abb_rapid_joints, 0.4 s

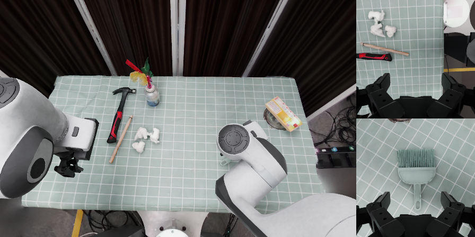R joints 29 -9 -23 -156 -45 149 57, 420 -229 136, 19 -29 -94, -83 -55 0, 85. L joints -1 -40 1 -153 1 111 45, 327 253 301, -3 0 -100, -100 0 3, 85. Camera 206 -22 896, 39 3 -92, 8 -100 1
T_ROB_R: MoveAbsJ [28.7,-8.9,-22.7,-156.1,-45.3,149.5,56.7], vmax, fine, tool0;
T_ROB_R: g_MoveTo 84.6;
T_ROB_L: MoveAbsJ [-0.6,-40.3,0.8,-153.1,0.7,111.5,45.2], vmax, fine, tool0;
T_ROB_L: g_MoveTo 85.0;

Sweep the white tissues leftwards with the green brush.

T_ROB_R: MoveAbsJ [28.1,-9.5,-22.4,-156.3,-45.1,149.2,56.1], vmax, fine, tool0;
T_ROB_R: g_MoveTo 84.9;
